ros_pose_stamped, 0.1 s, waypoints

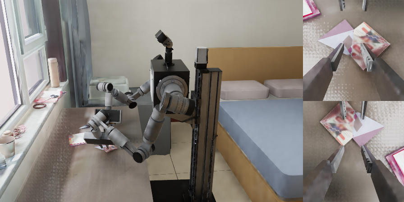R 438 -57 42, 5 28 -96, 99 -15 1, 32. L 451 16 19, -9 -65 -76, -99 15 -1, 31. Base. Camera 263 1519 850, -5 -94 -34, -100 6 0
right_pose: {position: {x: 0.4380, y: -0.0568, z: 0.0424}, orientation: {x: -0.750, y: -0.646, z: -0.112, w: 0.090}}
right_gripper: {position: 0.0317}
left_pose: {position: {x: 0.4507, y: 0.0161, z: 0.0190}, orientation: {x: 0.612, y: -0.711, z: 0.229, w: 0.261}}
left_gripper: {position: 0.0305}
base: {forward: 0.0000, left: 0.0000, turn_left: 0.000}

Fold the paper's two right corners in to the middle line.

right_pose: {position: {x: 0.4372, y: -0.0631, z: 0.0413}, orientation: {x: -0.757, y: -0.649, z: -0.058, w: 0.045}}
right_gripper: {position: 0.0310}
left_pose: {position: {x: 0.4506, y: 0.0184, z: 0.0181}, orientation: {x: 0.615, y: -0.709, z: 0.225, w: 0.261}}
left_gripper: {position: 0.0310}
base: {forward: -0.0001, left: -0.0001, turn_left: -0.001}
